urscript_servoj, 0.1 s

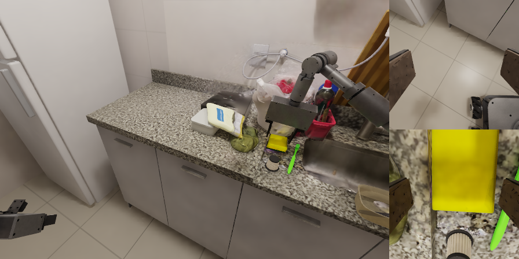R joints 158 -58 -115 -68 66 106 59, 676 -339 258, 13 2 -99, -44 -89 -8, 78. L joints 111 117 -80 -145 12 88 -7, 367 459 196, 56 4 -83, 3 -100 -3, 78. Torso joints 199. Base. Camera 81 -1 716, 82 0 -58, 0 -100 -1
servoj([2.7547, -1.0091, -2.0138, -1.1789, 1.1558, 1.8531, 1.0327]) # right
rq_move(1) # right
servoj([1.9388, 2.0399, -1.4045, -2.5339, 0.2108, 1.5290, -0.1258]) # left
rq_move(0) # left
set_torso([0.199])
set_base([0.000, 0.000, 0.0000])

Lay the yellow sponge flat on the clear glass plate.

servoj([2.7325, -1.0289, -1.9747, -1.1619, 1.1293, 1.8671, 1.0070]) # right
rq_move(0) # right
set_base([0.000, 0.000, -0.0004])
